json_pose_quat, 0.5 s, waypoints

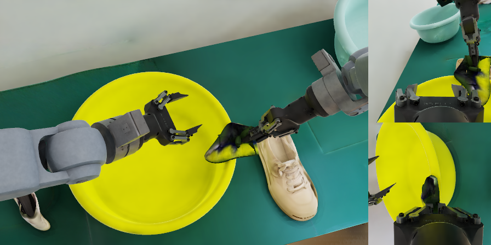R 412 -173 159, -15 73 -67, -3 -68 -73, 9. L 473 -59 208, 48 -69 -54, -88 -36 -31, 70. Camera 106 -12 943, 42 -3 -91, -8 -100 0
{"right": {"position": [0.412, -0.173, 0.159], "rotation": [0.398, -0.914, -0.018, 0.072], "gripper": 0.009}, "left": {"position": [0.473, -0.059, 0.208], "rotation": [0.137, 0.686, -0.550, 0.457], "gripper": 0.070}}

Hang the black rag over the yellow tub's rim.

{"right": {"position": [0.412, -0.174, 0.155], "rotation": [0.398, -0.914, -0.017, 0.073], "gripper": 0.000}}
